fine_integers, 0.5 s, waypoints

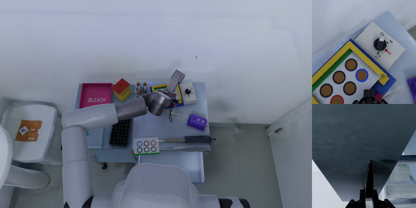R 79 -73 -92, 82 58 -2, -2 -1 -100, 11. L 514 -79 116, 48 -32 -82, -55 -84 0, 0. Camera 30 -1 1134, 40 1 -92, 2 -100 0
7934,-7283,-9209,-14525,7586,-7355,1070,51355,-7900,11618,27228,-8134,8565,0

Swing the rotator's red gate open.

7946,-7287,-9209,-14523,7589,-7349,0,45584,-8209,10461,27272,-8169,8503,0
